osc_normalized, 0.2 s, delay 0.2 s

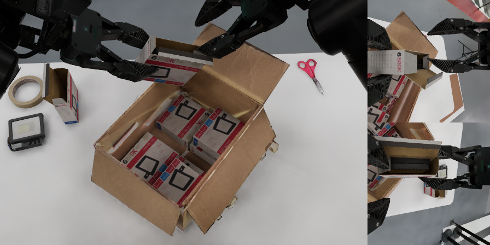R 598 -103 343, 20 66 -72, 98 -11 18, 50. L 577 -14 317, 3 -81 -59, -98 10 -18, 37. Camera 156 -13 838, 48 -7 -88, -14 -99 0

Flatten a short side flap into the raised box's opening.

[-0.029, 0.006, 0.210, -0.001, 0.007, 0.003, -0.05, -0.005, -0.006, 0.001, -0.003, 0.001, -0.004, 0.58]
